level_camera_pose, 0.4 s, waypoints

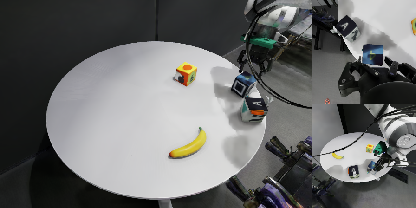R 432 596 783, -21 91 -35, -67 13 73, 84. Camera 679, 0 70 71, 100 -1 0
R608649446479591465433513573084

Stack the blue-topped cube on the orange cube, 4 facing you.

R608653444477592467436511576084
